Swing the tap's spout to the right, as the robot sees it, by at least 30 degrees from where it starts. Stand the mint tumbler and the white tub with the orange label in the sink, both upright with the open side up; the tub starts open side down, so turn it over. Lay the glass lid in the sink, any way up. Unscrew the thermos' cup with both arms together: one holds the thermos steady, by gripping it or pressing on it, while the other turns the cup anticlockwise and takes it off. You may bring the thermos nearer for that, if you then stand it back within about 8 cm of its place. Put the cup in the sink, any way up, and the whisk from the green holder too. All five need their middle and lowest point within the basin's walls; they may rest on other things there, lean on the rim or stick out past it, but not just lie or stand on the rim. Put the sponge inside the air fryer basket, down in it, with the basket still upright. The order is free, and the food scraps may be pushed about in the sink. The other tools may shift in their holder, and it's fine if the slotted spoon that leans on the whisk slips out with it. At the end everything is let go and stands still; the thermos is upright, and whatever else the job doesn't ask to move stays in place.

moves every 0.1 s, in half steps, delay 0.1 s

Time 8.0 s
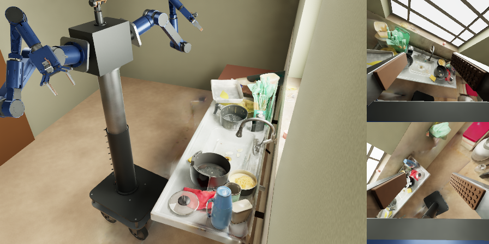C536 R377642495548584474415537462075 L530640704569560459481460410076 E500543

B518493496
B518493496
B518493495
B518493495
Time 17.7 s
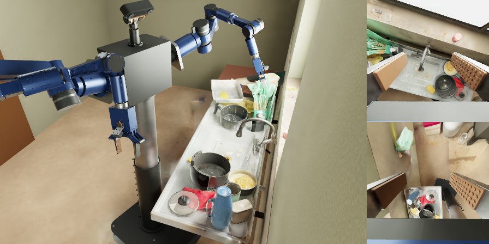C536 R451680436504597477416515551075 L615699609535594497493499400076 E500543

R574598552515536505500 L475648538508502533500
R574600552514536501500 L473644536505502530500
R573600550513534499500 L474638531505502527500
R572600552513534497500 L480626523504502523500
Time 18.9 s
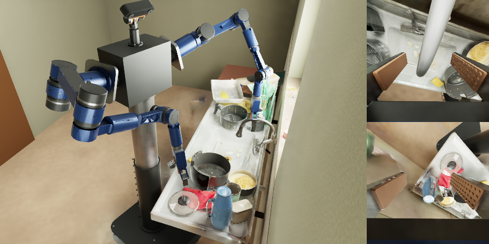C536 R500743466516599496479507598075 L608764611500600500492500400076 E500543

R559600547506526489500 L490502424498494501500
R550592536505518493500 L500500423500486500500
R542586527503512495500 L507498422500480500500
R535576519502508496500 L515498423500480500500
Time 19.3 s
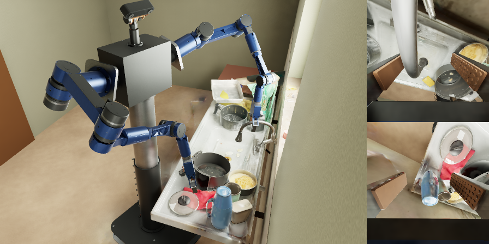C536 R513764474523597496495505600075 L607764595499600501506501400076 E500543

R529570512502506499500 L519500425500482500500
R526562509 L526498427499486498500
R522558507 L532496430497488500500
R511532504 L520460459498492501500
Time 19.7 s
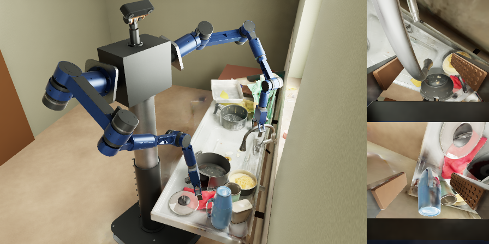C536 R519776475523597496498504600075 L612764583499600501516501401076 E500543

R501508502 L505424485
L502412499
L501406502
L503446500
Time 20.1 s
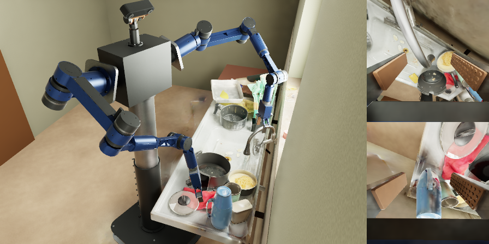C536 R518777475523597497498504600075 L613747580499600501516501401076 E500543

L504484499
hold
hold
R499554498502498496500 L486500478500506500500
R500556500500500500500 L486500478500506500500
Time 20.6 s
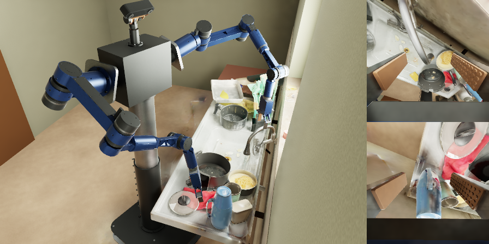C536 R520780476525597498497503600075 L613744579500600501516501401076 E500543

R492584499503500497500 L480502467499510498500
R504558502500498497500 L487502476499508498500
R493530501495502507500 L496504490
R513508502497502503493 L476502460500512500500
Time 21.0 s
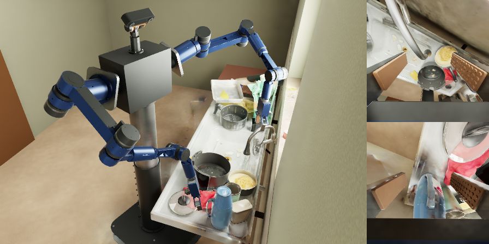C536 R518791474524597496497504600075 L610745574500600500511500401076 E500543

R517510501498500501493 L450504422500524500500
R520510501500500500487 L437502404500528500500
R520510501500500500491 L437502403500528500500
R517510501500500500487 L436504402499530498500
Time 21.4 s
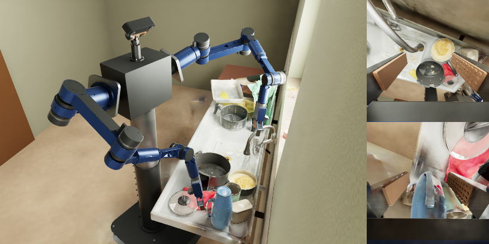C536 R522793475523597496498504600062 L597745558499600501492501400076 E500543

R520512501500500500492 L436504402499530498500
R518510500500500500488 L437504403500530500500
R517510501500500500492 L439508402500530500500
R517510501500500500488 L437510403500530500500
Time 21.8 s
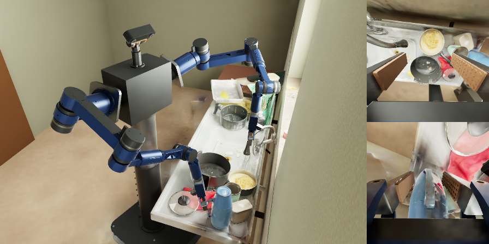C536 R525795475523597496498504600048 L585745537500600501471501404076 E500543

R516510500500500500493 L439512405498530501500
R514508501499500498491 L437512403498530501500
R513506502499500498495 L437514403500528500500
R507506499 L439516402500530500500
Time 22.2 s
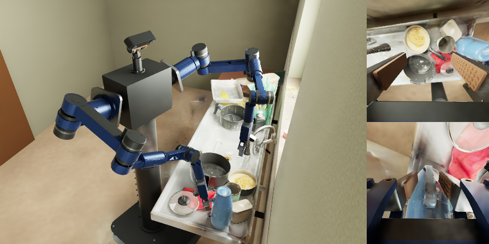C536 R528796475523597496497505600037 L572747517500600501451500413076 E500543

R502504499 L439518402500530500500
L437518403500528500500
L436520405500528500500
L439520405500530500500
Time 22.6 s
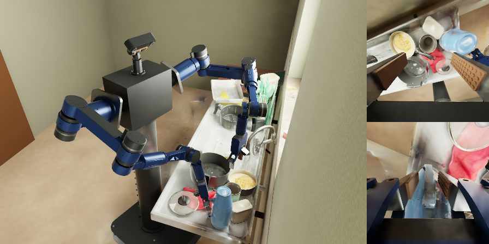C536 R528796475523597496497505600037 L560751496500600500433500426076 E500543

L439520405500530500500
R500500500500500500493 L442530415500526500500
R501500502500500500493 L447540424500522500500
R500502500500500500487 L466556455500512500500
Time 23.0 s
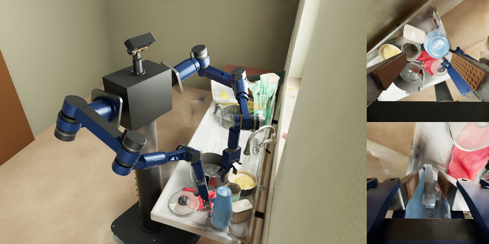C536 R528796476523597496497505600031 L549756478500600500419500441076 E500543

R500502500500500500487 L483568483
R500500500500500500487 L495542497
R500500500501500502488 L496512501
R500500500500500500490
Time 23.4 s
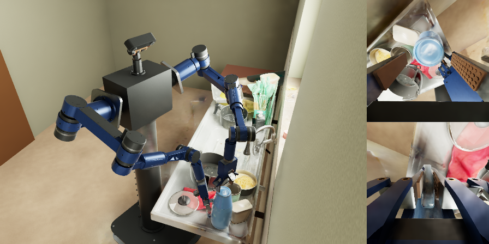C536 R528796476523597496497504600017 L547765476499600501419500441076 E500543

R500500500500500500493
R500502500500500500494
hold
hold
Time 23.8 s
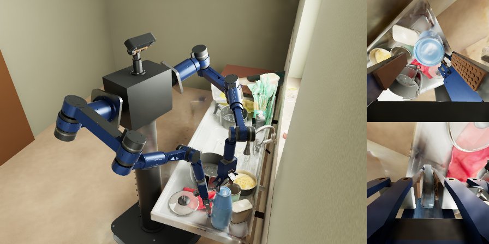C536 R528796475523597496497505600017 L546765476499600501419500441076 E500543

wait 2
L502514493
L505526488
L502532493
L499534498
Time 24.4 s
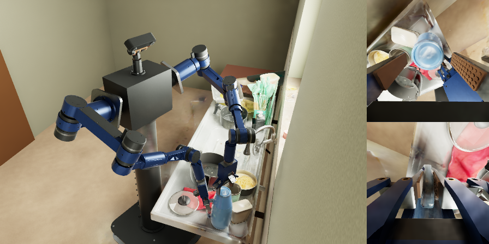C536 R528796475523597496497505600017 L547769474500600500419500442076 E500543

L500532500
L500532500
L498520501500502500493
L497506500500502500493
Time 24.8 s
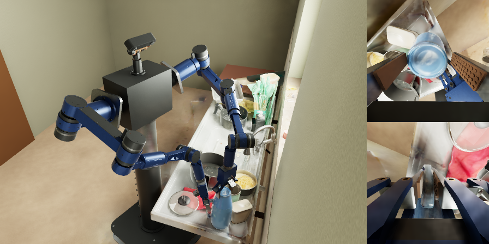C536 R528796475523597496497505600017 L547775474500600500419500442075 E500543

L500500500500500500487
L498500501500500500487
L500500500500500500493
L502502499500500500493
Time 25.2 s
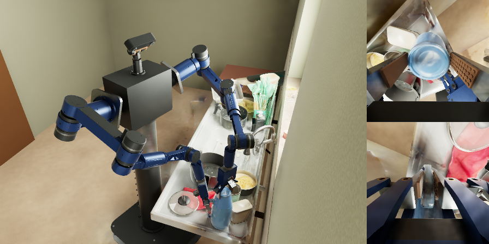C536 R528796475523597496497505600017 L547775474500600500418500442071 E500543

L500502500500500500493
hold
hold
hold
L500500500500452500490
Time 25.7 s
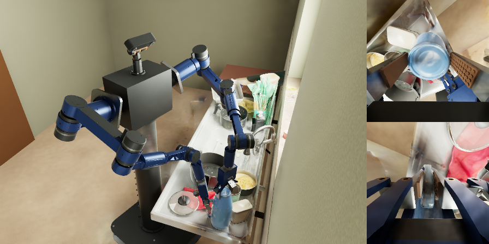C536 R528796475523597496497505600017 L547775474500600500418500442071 E500543

L500498500500404500490
L500498500500392500490
L500498500500394500490
L500498500500394500490
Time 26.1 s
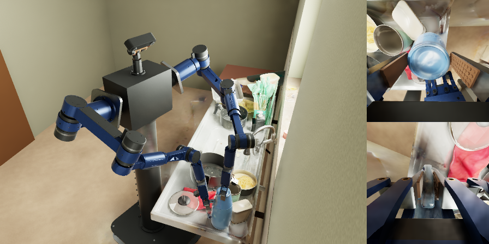C536 R528796474523597495499505600017 L548774475500600501484501401071 E500543

L500498500500394500490
L500498500500396500490
L500500500500394500490
L500498500500394500490
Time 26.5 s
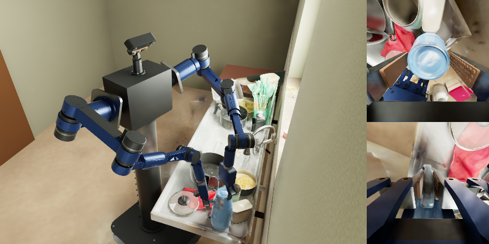C536 R528796474523597495499505600017 L548774475500600501563501422071 E500543

L499498498500396500490
L499496498500394500490
L500500494499376498490
L502502496499404498490
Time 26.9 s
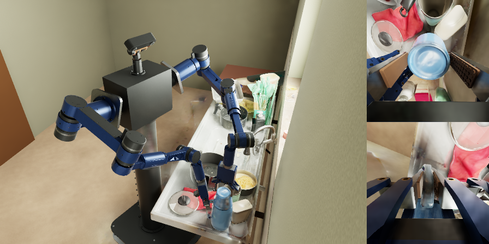C536 R528796474523597495499505600017 L546773475499600502598501483071 E500543

L499500498500466500490
L500498500
hold
hold
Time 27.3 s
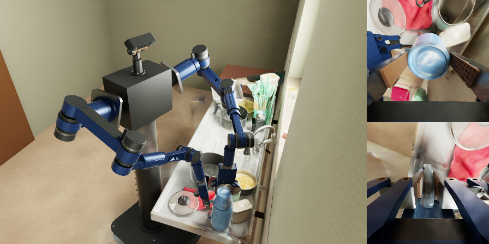C536 R528796474523597495499505600017 L546773475499600502600501498071 E500543

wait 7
L500472500
L500442500
L503424497
L503418497
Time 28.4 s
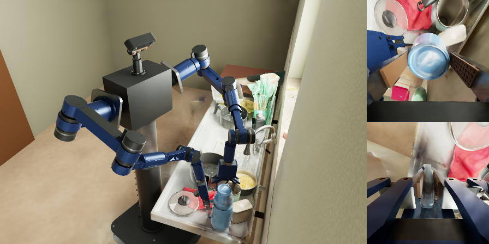C536 R528796475523597495498505600017 L547763475500600501600500498071 E500543

L503434537500506500490
L505454573500510500490
R500500500500500500514 L512484614500514500490
R500500500500500500507 L512508638499518498490
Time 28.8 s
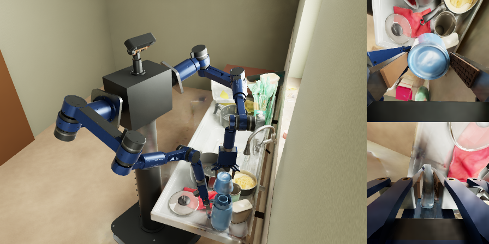C536 R528796475523597495498505600018 L546753489499600501600501491071 E500543

R500500500500500500529 L513518645500520500490
R500500500500500500524 L510520651500520500490
R476496500500500500520 L510518651500518500490
R451492498500500500506 L509518649500520500490
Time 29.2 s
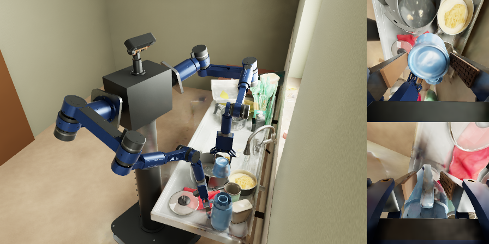C536 R526795476523597496497505600047 L548757520500600501597501476071 E500543

R434480486 L509520649500520500490
R426470480 L509522649500518500490
R428448457 L510526648500516500490
R430430439 L513530648501514502490
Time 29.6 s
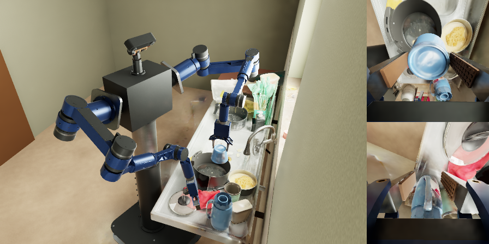C536 R511789472523597496497504600048 L550761551500600500592500462071 E500543

R437424428 L516534646501510502490
R434422428 L516540648500510500490
R439426418501504502500 L517546647502508499490
R443430411501504504500 L520548647503504500490
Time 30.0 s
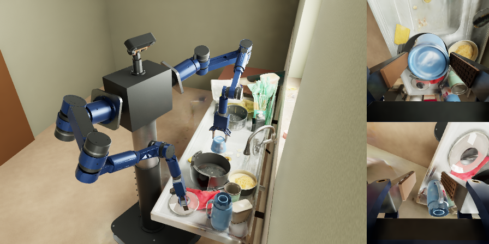C536 R496773457522598497498504600048 L553770581500600500588500453071 E500543

R453438401500508506500 L520564637503504500490
R457448394501510507500 L519576627503502500490
R468460385504512510500 L509596596503502500490
R475468381503514513500 L504612571
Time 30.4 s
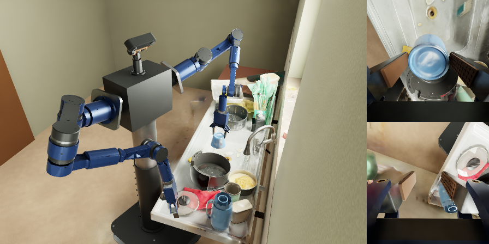C536 R487762436515599498502502600048 L557786606501600500587499451070 E500543

R480470380502516514500 L493622538
R481474381505516514500 L493622517
R482476385505514515500 L488616505
R480476382505516515500 L490618501
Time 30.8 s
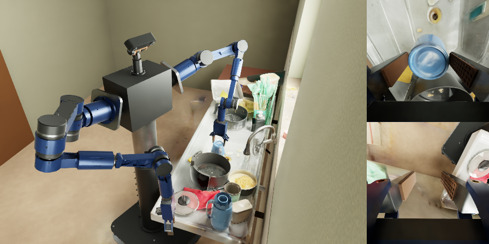C536 R483757411503600499513501599048 L558811610501600501587500451070 E500543

R490486434502508506527 L490606501
R498496483500502500527 L492594499
R500500500500500500520 L494582500
R500500500500500500505 L494572500
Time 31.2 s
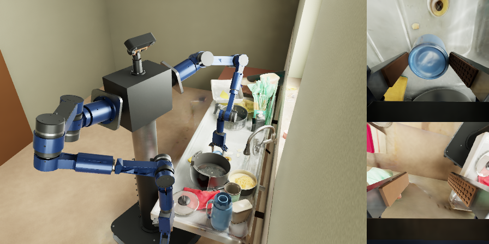C536 R481755402500600500517500599073 L557831610500600501587500451070 E500543

L496552501
L494538500
L494518500500502500514
L497504500500502500506
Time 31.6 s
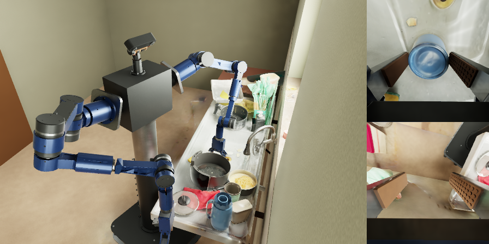C536 R481755402500600500517500599073 L557840610500600501587500450070 E500543

L500500500500500500505
hold
hold
hold
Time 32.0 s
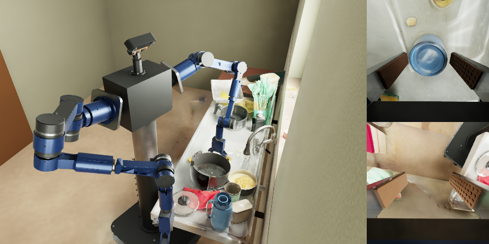C536 R481755402500600500517500599073 L557840610500600501587500450074 E500543

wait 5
L499472498
L499442498
L502414499
L499396498
L493380492500500500494
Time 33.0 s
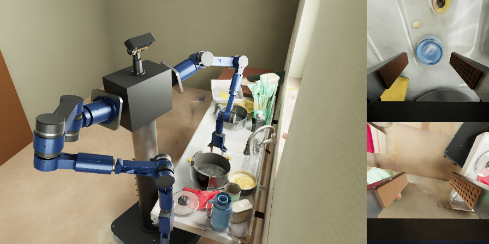C536 R481755402500600500517500599073 L555823610500600501587500450074 E500543

L488370486500500500494
L484366479500498500488
L480366475499498498492
L467384447499490498490
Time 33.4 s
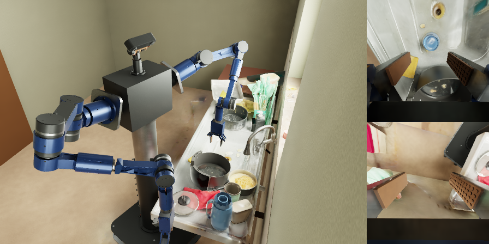C536 R481755402500600500517500599073 L551795606499600501587501451061 E500543

L454402423499482498495
L442438394497476500495
L436472378497472500500
L431492369498472501500
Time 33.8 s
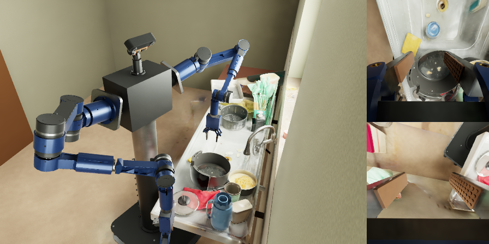C536 R482755402500600500516500599073 L540781587500600501595500470055 E500543

L428500369498472501500
L427502370498470501500
L428502372498470501500
L431504375500472500500
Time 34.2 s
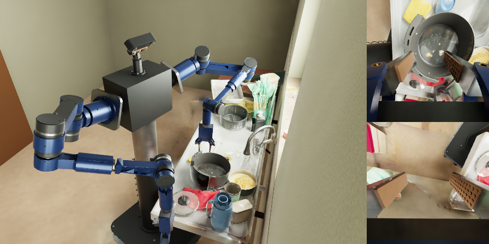C536 R482755402500600500517500599073 L526781560499600501600501495055 E500543

L429506376500472500500
L434514385499474498500
L441522395499480498500
L447532406500486500500
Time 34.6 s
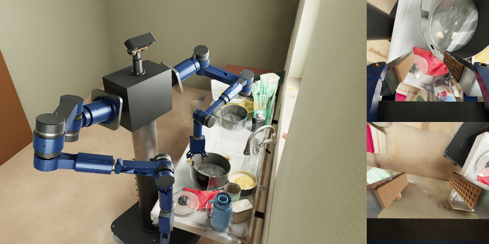C536 R481755402500600500517500599073 L513784536500600500599500515055 E500543

L453540416500490500500
L458544428500494500500
L463546436501496502500
L467548444501498502494
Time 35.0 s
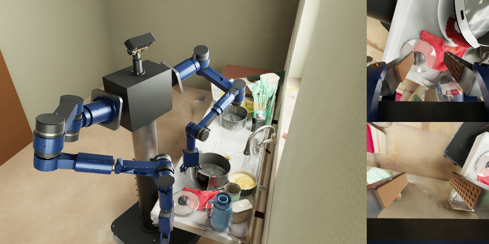C536 R481755402500600500517500599073 L505793519500600501598499520055 E500543

L470548447500500500494
L470550447500500500495
L470550447
L479530470
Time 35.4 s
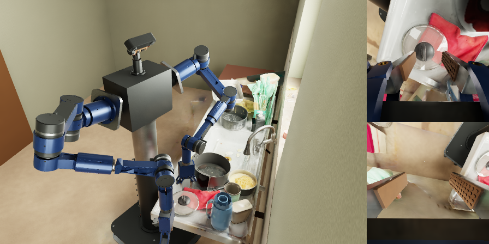C536 R481755402500600500517500599073 L499803507500600501598500521049 E500543

L490508495
hold
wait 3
L499518498500494500500
L500536497500488500500
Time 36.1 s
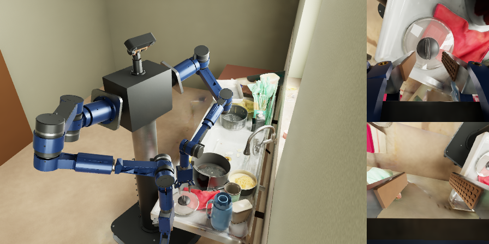C536 R481755402500600500517500599073 L498806506500600501597500522049 E500543

L499538498500490500492
L497534503500494500492
L498534501500498500484
L498532501500500500484
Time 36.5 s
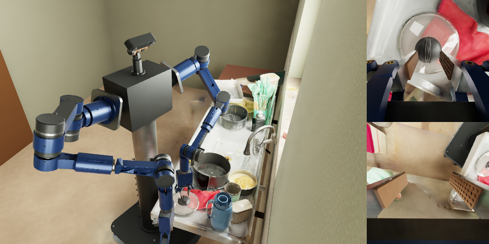C536 R481755402500600500517500599073 L498813506500600501596500528038 E500543

L498518501500500500484
L498506501501500502484
L498502501501500502485
L500500500500500500488
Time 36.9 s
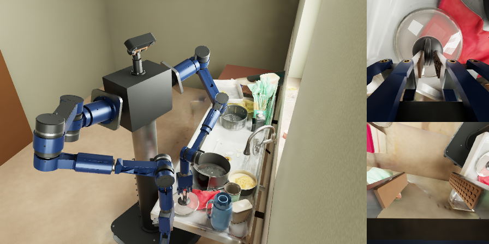C536 R481755402500600500517500599073 L498816506500600501596500527012 E500543

L500500500500500500491
L500500500500500500495
L500500500500500500495
L500500500500500500495
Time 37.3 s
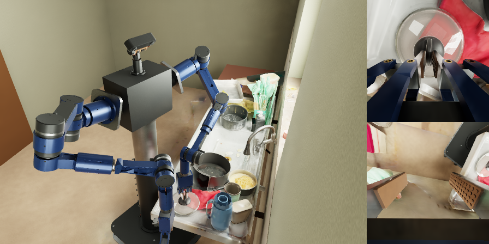C536 R481755402500600500517500599073 L498816506500600501596500527012 E500543

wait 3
L501468504
L505434509
L518404521
L527388535
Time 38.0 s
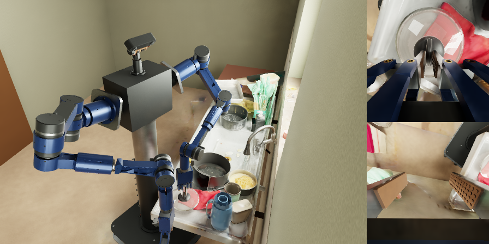C536 R481755402500600500517500599073 L498804509499600501596500528012 E500543

L543382550
L554380562
L564400582
L571420600
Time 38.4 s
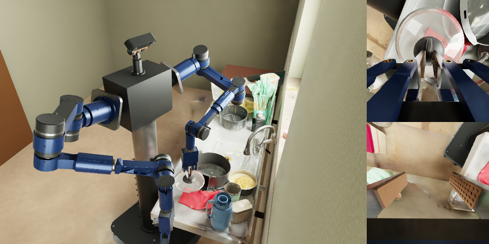C536 R481755402500600500517500599073 L508780523499600501596500527012 E500543

L578452617
L583480626
L582494633
L580498634
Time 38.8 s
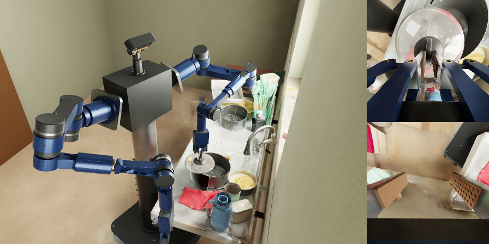C536 R481755402500600500517500599073 L526773553499600501596500527012 E500543

L582500636
L582502636
L581502639
L583500640
